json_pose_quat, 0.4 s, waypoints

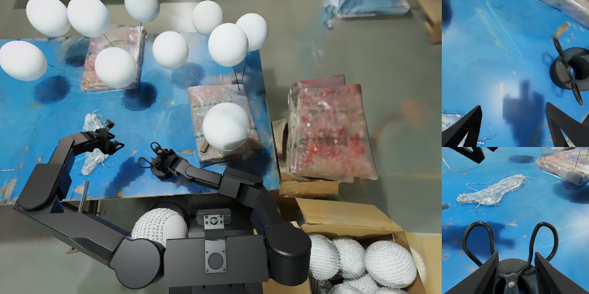R 464 276 161, 53 76 -38, 82 -57 0, 39. L 516 441 224, 42 -41 -81, -69 -72 0, 67. Camera -24 -21 1209, 44 -1 -90, -4 -100 -1
{"right": {"position": [0.464, 0.276, 0.161], "rotation": [0.257, -0.736, -0.384, -0.496], "gripper": 0.039}, "left": {"position": [0.516, 0.441, 0.224], "rotation": [0.117, 0.883, -0.355, 0.285], "gripper": 0.067}}

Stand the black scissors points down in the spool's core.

{"right": {"position": [0.435, 0.241, 0.187], "rotation": [0.259, -0.735, -0.385, -0.494], "gripper": 0.040}, "left": {"position": [0.516, 0.440, 0.224], "rotation": [0.117, 0.882, -0.355, 0.286], "gripper": 0.068}}
